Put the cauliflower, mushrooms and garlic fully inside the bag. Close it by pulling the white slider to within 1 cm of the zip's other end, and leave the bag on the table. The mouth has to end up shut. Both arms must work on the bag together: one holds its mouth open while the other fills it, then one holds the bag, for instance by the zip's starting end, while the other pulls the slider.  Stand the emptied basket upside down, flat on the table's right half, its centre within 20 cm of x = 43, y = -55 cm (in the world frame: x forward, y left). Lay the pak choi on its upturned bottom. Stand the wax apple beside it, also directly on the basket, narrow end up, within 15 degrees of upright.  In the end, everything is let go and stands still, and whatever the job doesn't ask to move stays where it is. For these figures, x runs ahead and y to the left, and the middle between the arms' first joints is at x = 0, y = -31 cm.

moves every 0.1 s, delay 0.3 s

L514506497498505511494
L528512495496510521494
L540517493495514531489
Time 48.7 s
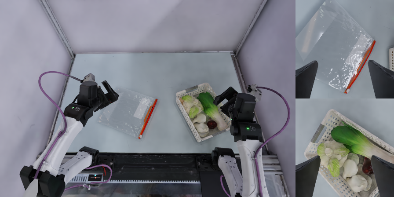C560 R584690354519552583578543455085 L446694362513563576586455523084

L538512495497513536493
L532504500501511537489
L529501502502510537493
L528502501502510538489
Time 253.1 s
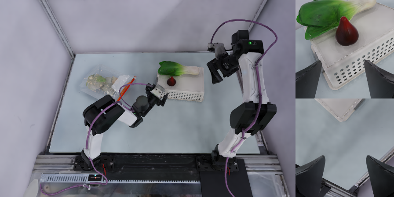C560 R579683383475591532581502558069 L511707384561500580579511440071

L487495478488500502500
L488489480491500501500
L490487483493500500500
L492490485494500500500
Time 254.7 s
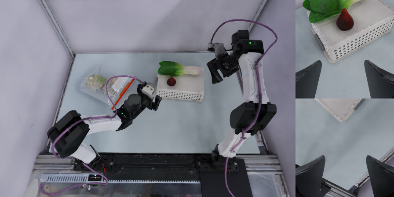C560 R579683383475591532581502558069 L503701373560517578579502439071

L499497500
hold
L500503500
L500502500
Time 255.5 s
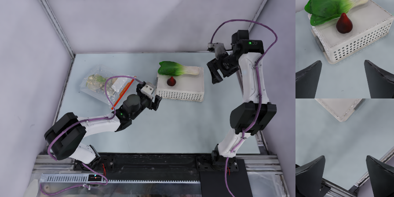C560 R579683383475591532581502558069 L503698372560515579579501439071

hold
hold
hold
hold
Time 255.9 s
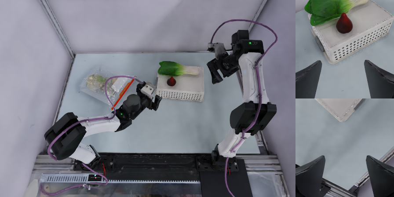C560 R579683383475591532581502558069 L503698372560515579579501439071

hold
hold
hold
hold
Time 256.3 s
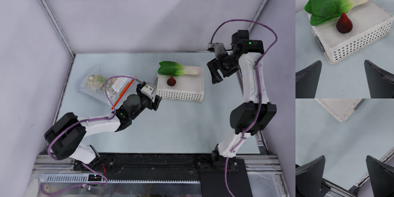C560 R579683383475591532581502558069 L503698372560515579579501439071

done
